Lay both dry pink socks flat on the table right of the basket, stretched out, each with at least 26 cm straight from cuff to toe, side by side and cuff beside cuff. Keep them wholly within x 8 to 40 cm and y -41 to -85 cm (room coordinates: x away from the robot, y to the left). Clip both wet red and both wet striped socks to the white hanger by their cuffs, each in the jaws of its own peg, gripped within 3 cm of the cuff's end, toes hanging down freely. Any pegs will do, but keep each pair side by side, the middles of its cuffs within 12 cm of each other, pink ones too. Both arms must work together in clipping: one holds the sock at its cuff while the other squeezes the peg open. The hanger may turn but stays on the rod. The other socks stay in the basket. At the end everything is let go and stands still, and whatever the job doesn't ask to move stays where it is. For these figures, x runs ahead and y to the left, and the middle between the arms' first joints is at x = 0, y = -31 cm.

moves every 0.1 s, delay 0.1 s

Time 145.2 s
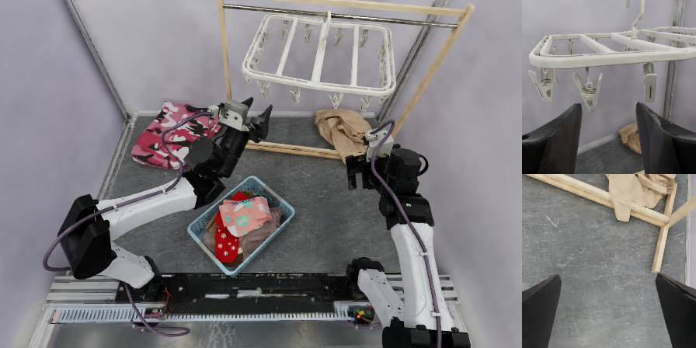C555 R581658367493543590596479517087 L506611382543454577588502452054

L487506501499503500500
L490506500499504500500
L492507499499504500500
L492507499499504500500
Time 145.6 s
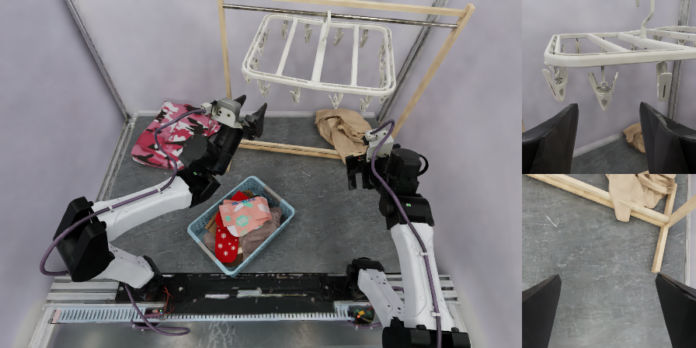C555 R581658367493543590596479517087 L502611384542453578588502453054

L492507499499503500500
L493507498499503500500
L496506497499503500500
L498506496499504500500
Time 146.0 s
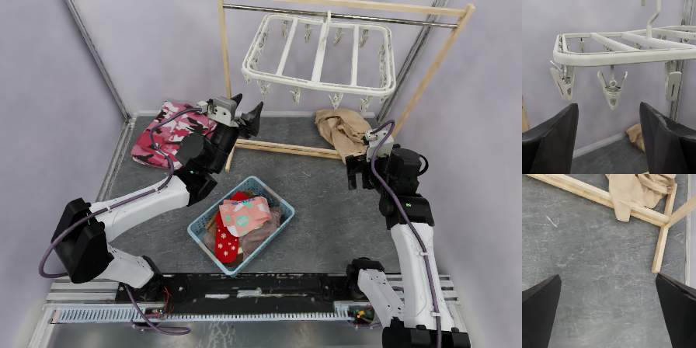C555 R581658367493543590596479517087 L500611385542454578589502454054

L499506496499504500500
L499506496499504500500
L499506496499503500500
L499505496499503500500
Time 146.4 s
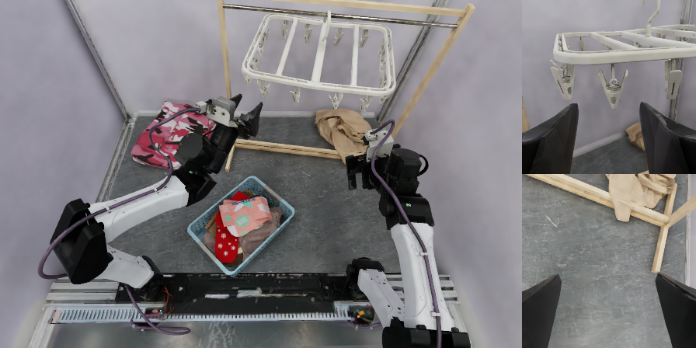C555 R581658367493543590596479517087 L500612385543454578588502452054

L500502497
hold
hold
hold
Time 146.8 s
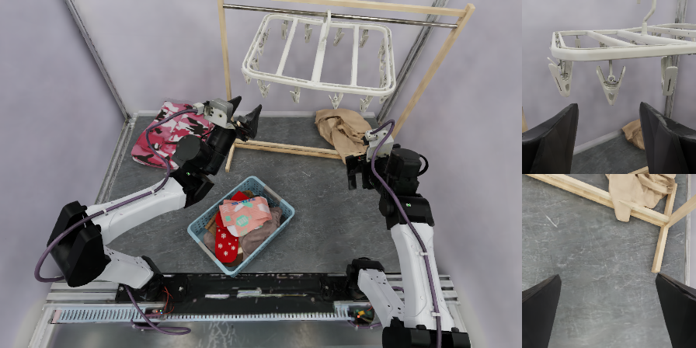C555 R581658367493543590596479517087 L500613384545454577587501450054

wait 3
L513501503500502500500
L527501505500504500500
L541500508500507500500
L549496508501508499500
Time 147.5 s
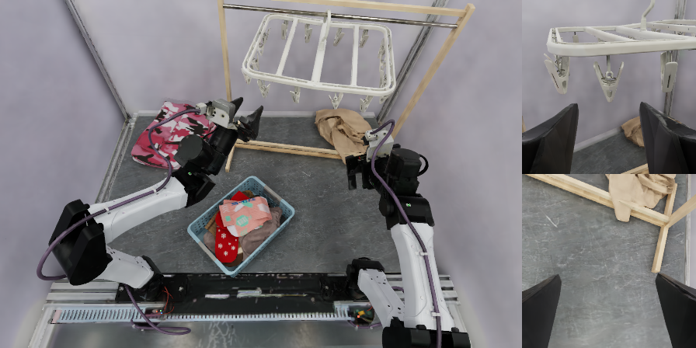C555 R581658367493543590596479517087 L504616386547457577586502449054

L551489505502509497500
L548484503503509496500
L541483507504508496500
L535484511504506496500
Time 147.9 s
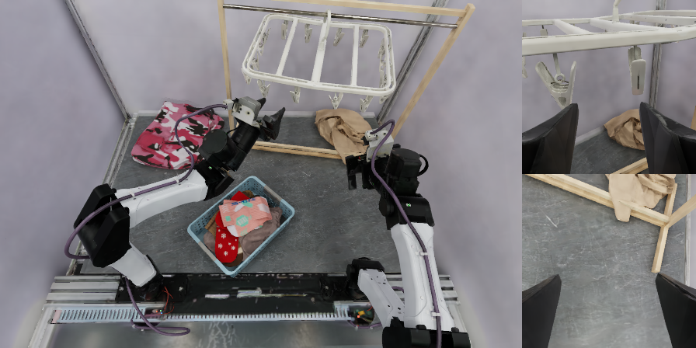C555 R581658367493543590596479517087 L518617388553458574582502442054

L529486516503504497500
L525487518503503497500
L523487519503502497500
L522489520502502498500
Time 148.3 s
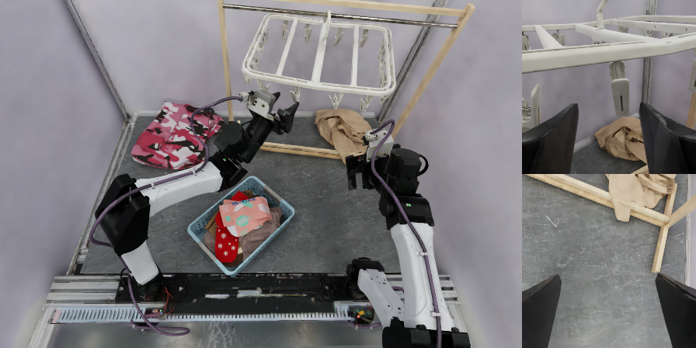C555 R581658367493543590596479517087 L526615393555456571580502440054

L516491515501501498461
L510493509501501498461
L504494504501500498471
L502491502
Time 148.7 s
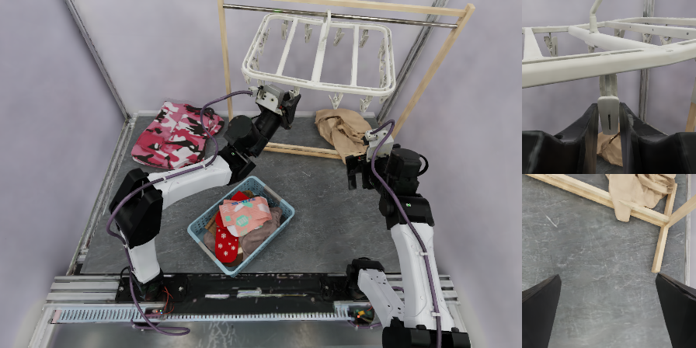C555 R581658367493543590596479517087 L530616396555456571579502439016

L502491502
L502491502
L502492502
L502496501501507499500
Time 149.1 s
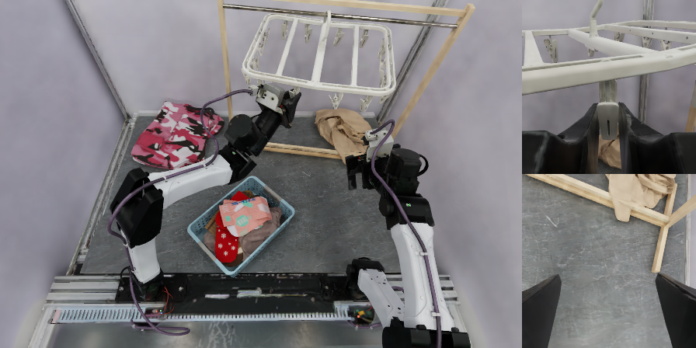C555 R581658367493543590596479517087 L530614397555455571579501439015

L502498499501514500500
L502499498500520500500
L503499496500524500500
L505500492500526500500
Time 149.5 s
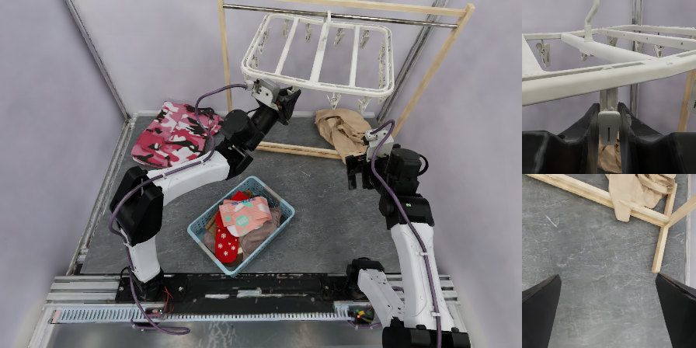C555 R581658367493543590596479517087 L529613399563454563571501430015

L508500489500528500500
L510500488500529500500
L510499488500529500500
L508499489500522500513
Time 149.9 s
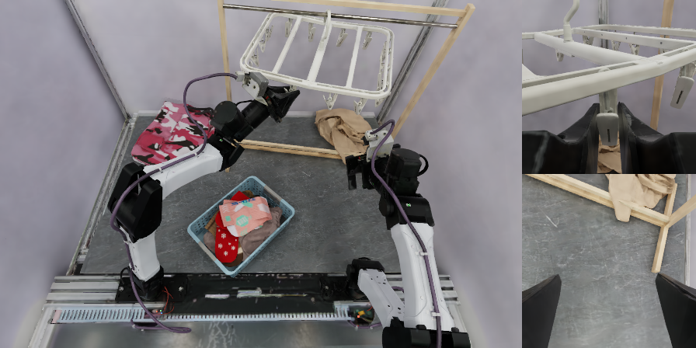C555 R581658367493543590596479517087 L530614398576455547552500415015

L506498489501515500513
L505497489501509500510
L504495491502505499500
L502496494
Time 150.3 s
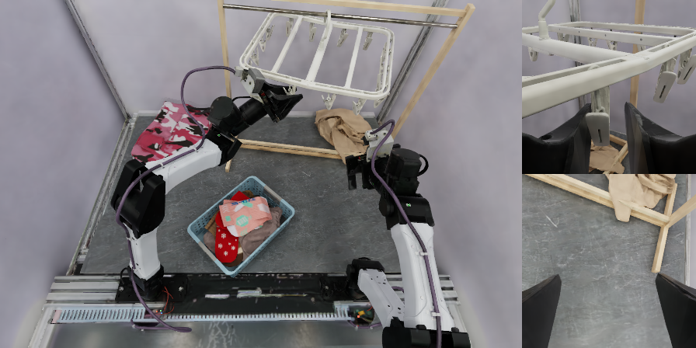C555 R581658367493543590596479517087 L531614396581456537542500409028

L501496496
L489499492
L477501487
L466504482500499500500
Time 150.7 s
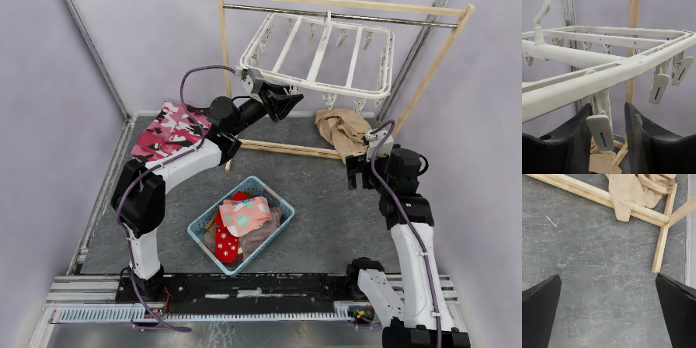C555 R581658367493543590596479517087 L531615395582455536540500408028

L457501478500497500500
L457490476502490498506
L461486476503484498506
L466489481503478498510
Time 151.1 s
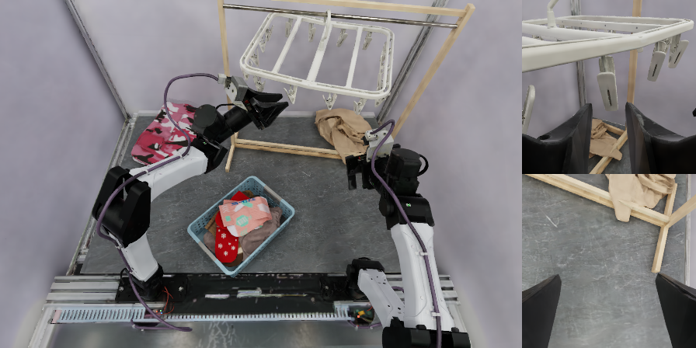C555 R581658367493543590596479517087 L519615390580455540544499410033

L467495490502473500506
L471502494500471501509
L471508498498470502506
L471512500497470503509
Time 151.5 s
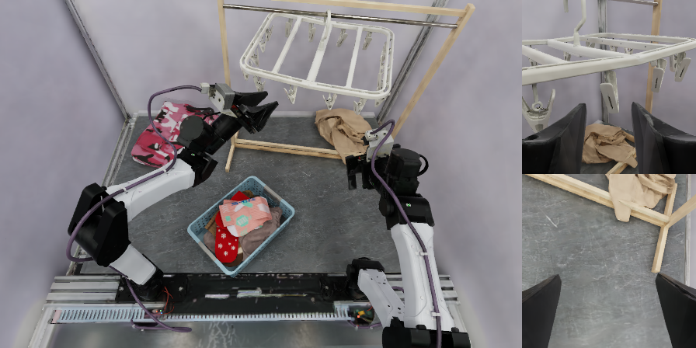C555 R581658367493543590596479517087 L511610385569451553562500421043

L472513501497472504506
L474513501497475504500
L480513503497481504500
L482514502497483504506
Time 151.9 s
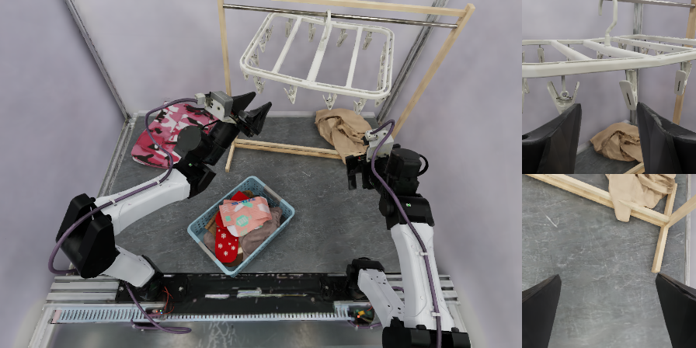C555 R581658367493543590596479517087 L506610384556450566576499435049

L484514501497485504506
L485515499497485505500
L485512497497486504500
L484510496498486504500
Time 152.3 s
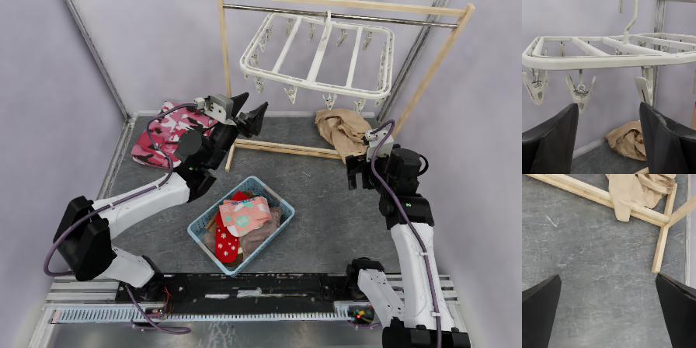C555 R581658367493543590596479517087 L503610384549451572582499443054

L486511497497488504500
L489512498498491504500
L492512499498493504500
L494512499498495505500
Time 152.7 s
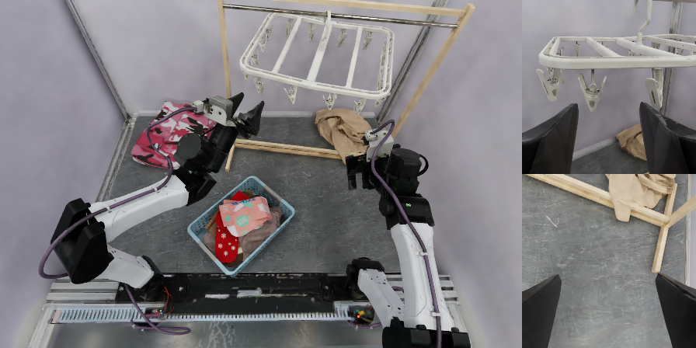C555 R581658367493543590596479517087 L501610384544451576586499449054

L496511498498496504500
L497511498498497504500
L497510498498498504500
L498507499499499503500
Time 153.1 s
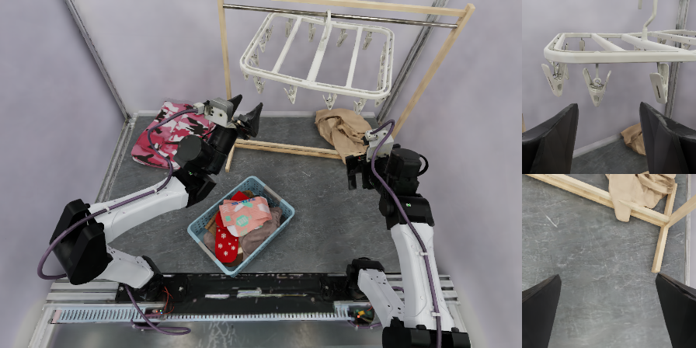C555 R581658367493543590596479517087 L500612384543453577588500452054

L499504500
hold
L501502501
hold
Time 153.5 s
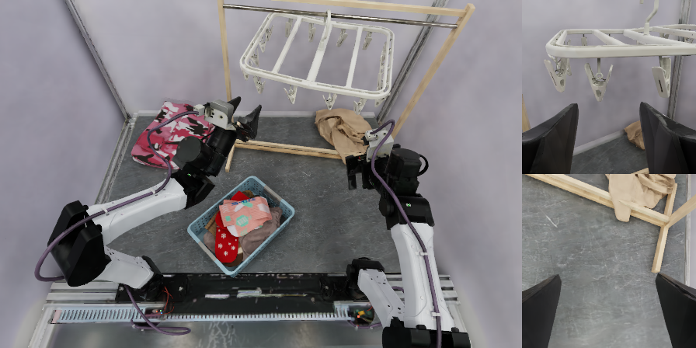C555 R581658367493543590596479517087 L499613384543454578588501452054

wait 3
L503503514500502500500
L506506529500504500500
L509507541500505500492
L511503548500507498492
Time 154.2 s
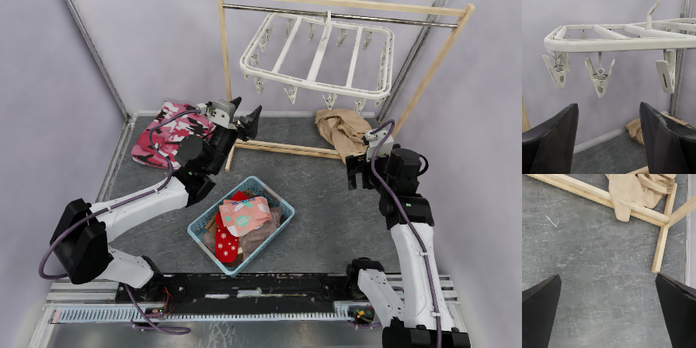C555 R581658367493543590596479517087 L500618390544457579588504452053

L514488538502508496494
L516474528504507494500
L517467522505506494500
L517468521504505495500
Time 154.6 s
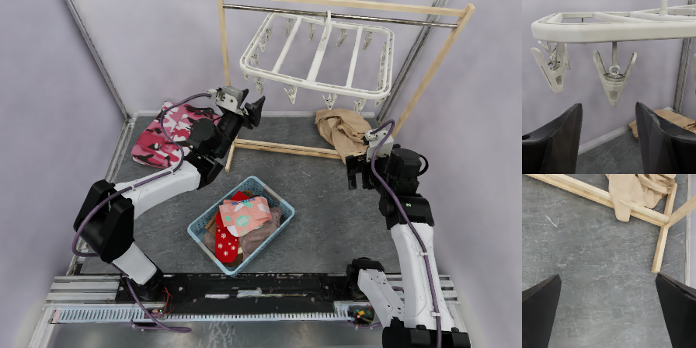C555 R581658367493543590596479517087 L504617401547457577586503449047

L512479516502503497477
L506489511500502498477
L502495506499502498484
L502493504
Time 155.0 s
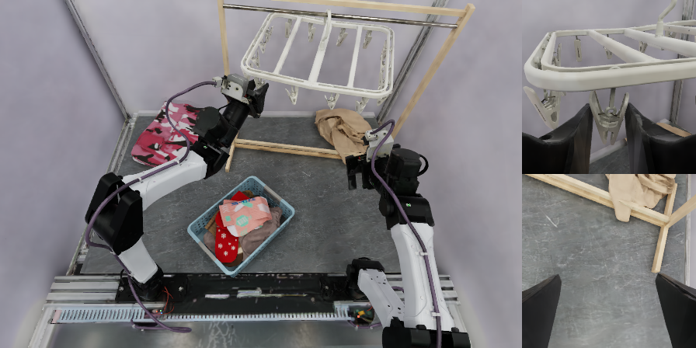C555 R581658367493543590596479517087 L507614405548456576585503448026

L501492504501502498500
L500491504501501498500
L500491503
L500494501501494498500
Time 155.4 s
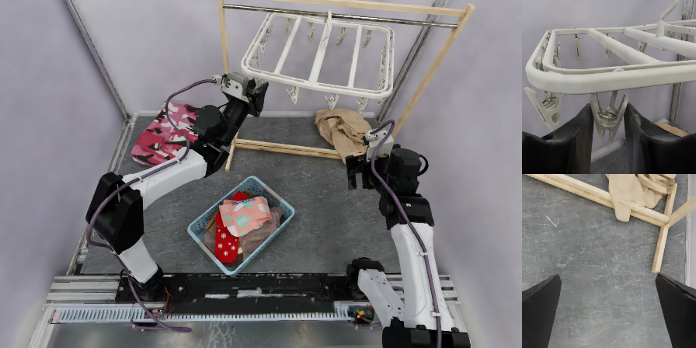C555 R581658367493543590596479517087 L507612406547455576585502448026

L501497500500487499500
L500500500500480500500
L498500500501475500500
L495500500501472501500
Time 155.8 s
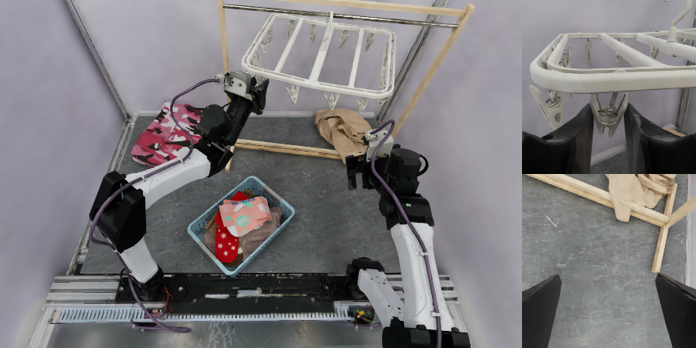C555 R581658367493543590596479517087 L509612406539455581590500457026

L489498501502470501500
L486496501502469501500
L485495499502469501500
L486495498501476500517
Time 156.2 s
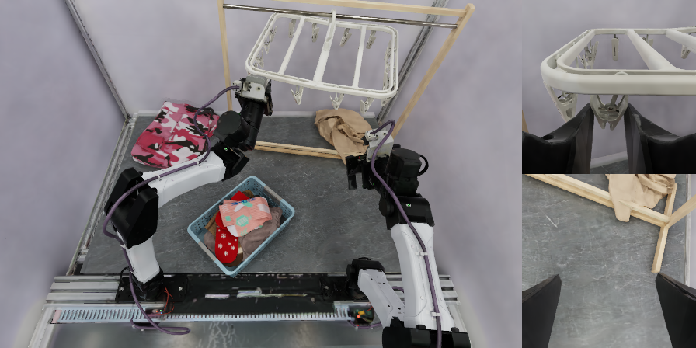C555 R581658367493543590596479517087 L508612407518455587598501481026

L488496496501483500517
L489497496500490501513
L491496496501493500500
L494497497501495501500
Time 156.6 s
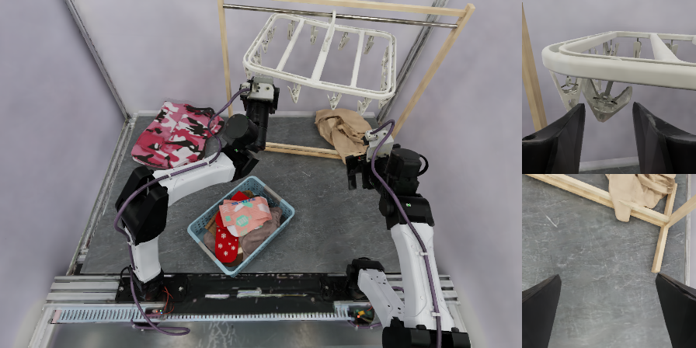C555 R581658367493543590596479517087 L507612407508455589600501492042

L495498497501496501500
L497498497
L499506486
L501513474
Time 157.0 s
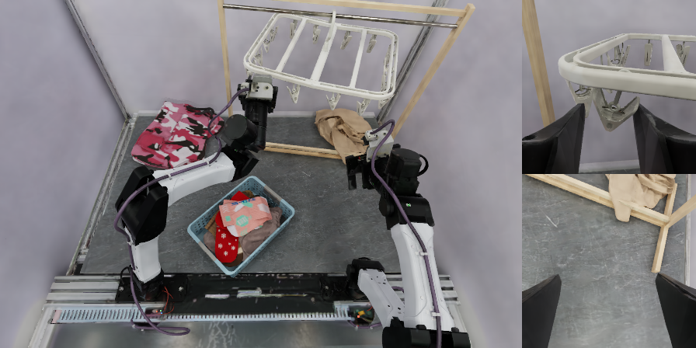C555 R581658367493543590596479517087 L505611407504453588600501496042

L500522463499501501500
L495523457
R490503498496496499491 L478514459498503499500
R481507496492492498491 L464508464497505498500
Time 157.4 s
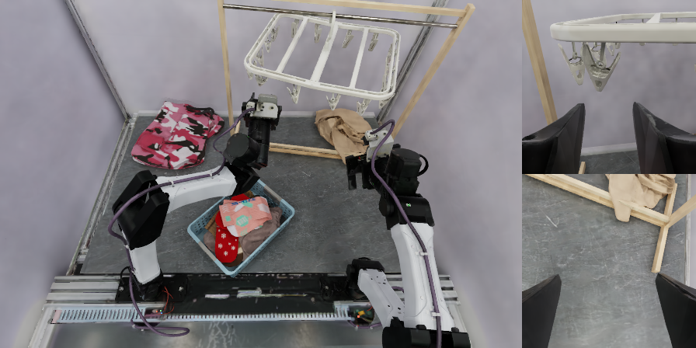C555 R581658367493543590596479517085 L507621396508457590600505493042

R475509495489490497493 L459506470495506497500
R472508493488488497490 L459508474493508497495
R473506492488488496490 L463517480491510499495
R474506490488489496493 L468530483488512503500
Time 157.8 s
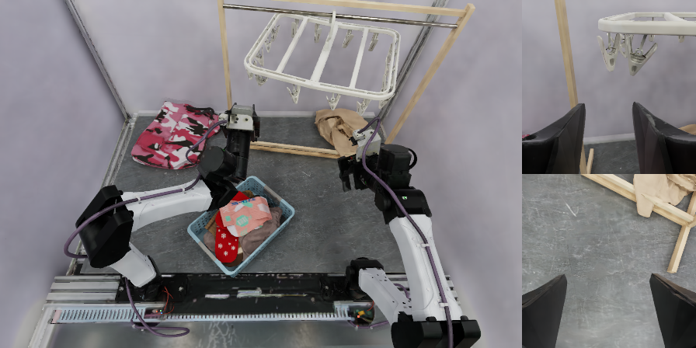C555 R573662367483553583593481531070 L492619387509459591600501490038

R473507490487488495491 L470535484487514504500
R473508490487488495491 L472537483486515504500
R475508489487489495493 L474538482485515504500
R475508489487488495490 L475540482484515504494
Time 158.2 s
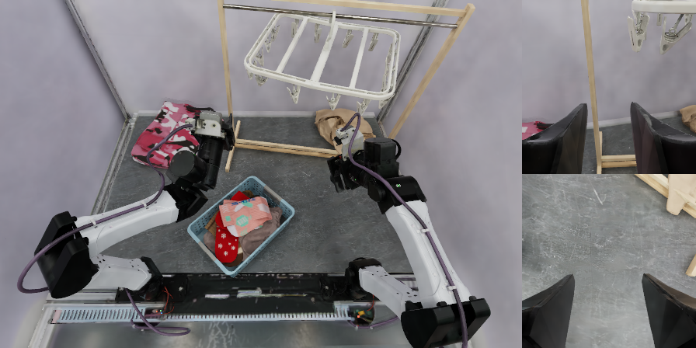C555 R564665366475564572588484545061 L478622381517465592599502483038

R474508488487488495491 L476543482483516504494
R474506489488488496493 L476547483482516505500
R473507488487488496490 L476551483480515505500
R474508488487488496491 L478554484479515505500
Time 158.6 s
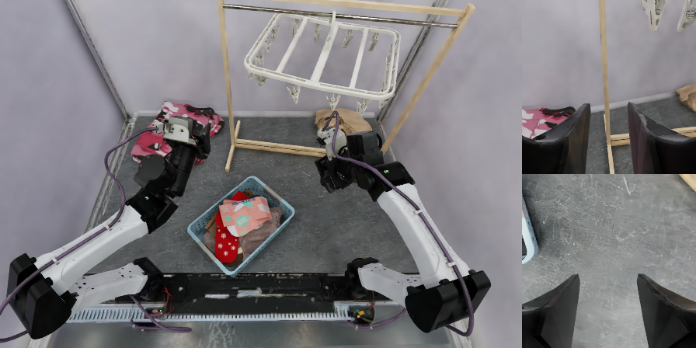C555 R556668364470573561581487557050 L465626376524473593597502475032

R473507488487487496493 L480556485478515505500
R471507487487486496491 L479560487475513506500
R469507485486485497492 L479561488473512506500
R470507485487485497494 L482559489473512505500
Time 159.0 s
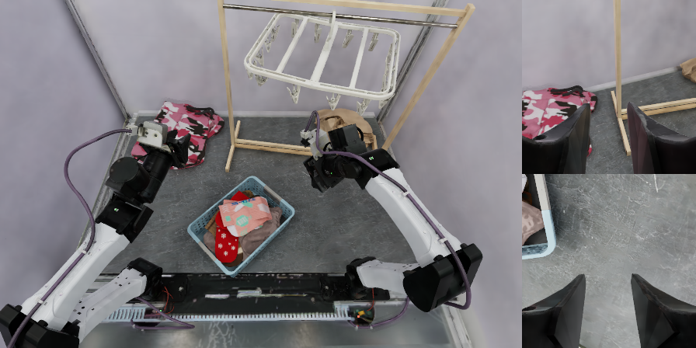C555 R547671363466581548574492567036 L453633373530486594595505471032

R469507484488484496494 L481557488473511504500
R468507483489483496494 L480549486475511503500
R468506483490482496500 L481539485478510502500
R468505482492481495500 L480534484480510502500
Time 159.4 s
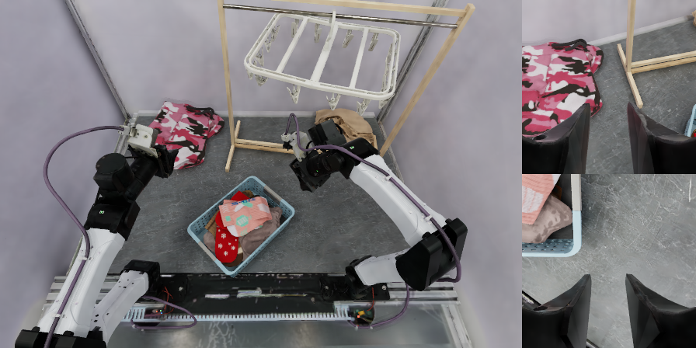C555 R539674361464586535565496576031 L444646372532507595595504468032

R468505482494481495500 L480535485479510503500
R469504482495481495500 L480537486479510503500
R469504482496481495500 L478538485479510503500
R469504483497480494500 L478538484479510503500
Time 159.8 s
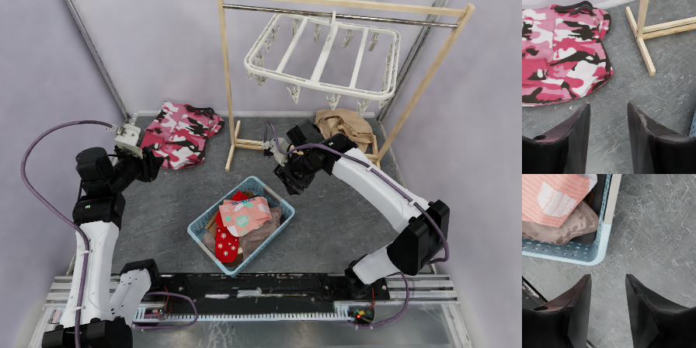C555 R528676358463590524550498587031 L432655370532527591594503465032

R471504484497481495500 L479534484481509503500
R467505483497478494500 L491524486487509501500
R464506482497477493500 L503516488492508499500
R472504484498481494500 L510509489496507498500
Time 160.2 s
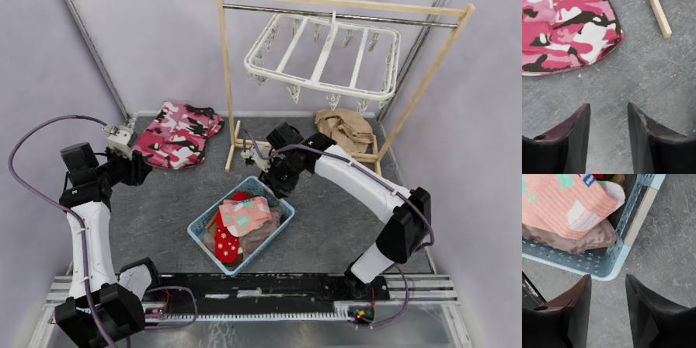C555 R517678356463592516533497594031 L424663369534542584592502462032

R470505482498480493500 L510502491498505497500
R471505481497479493500 L509501493499504497500
R476502485498482494500 L508501494499503496500
R473506483497480493500 L506501495499502497500
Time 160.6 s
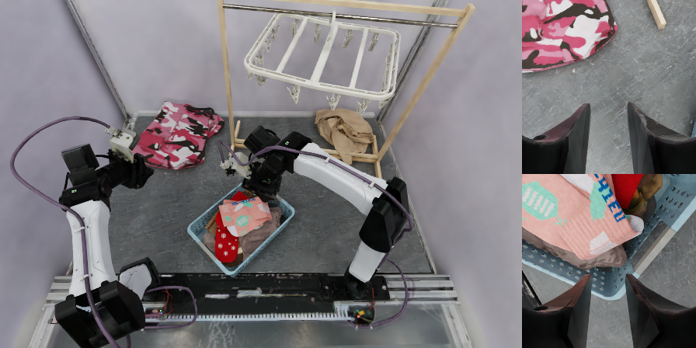C555 R506680354465593509515496599031 L425664367537543582591501459032

R473508480497478491500 L504501497
R478503483497482493500 L501502498
R476505481497480493500 L500502499
R482506481496482492500
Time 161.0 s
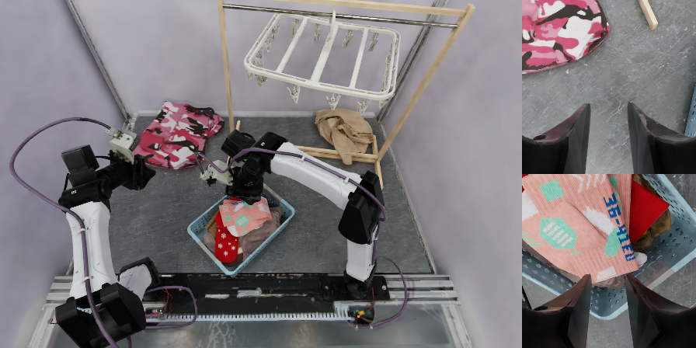C555 R497683352469595503498496600031 L426663366539543582590500457032

R481503483497482493500
R487503484496485494500
R492504482496487493500
R495502484496488494500
